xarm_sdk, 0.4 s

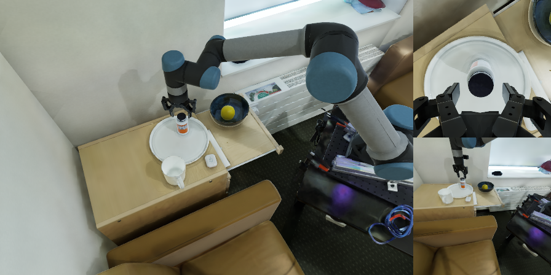R 739 262 166, -1 -1 -100, -92 -39 1, 61. Camera 306 805 1042, 27 -47 -84, -87 -49 0
arm.set_servo_cartesian([738.7, 261.6, 166.0, 179.2, -0.1, -67.1])
arm.set_gripper_position(611)

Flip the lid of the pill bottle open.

arm.set_servo_cartesian([740.5, 255.8, 162.5, 180.0, 16.1, -67.3])
arm.set_gripper_position(610)
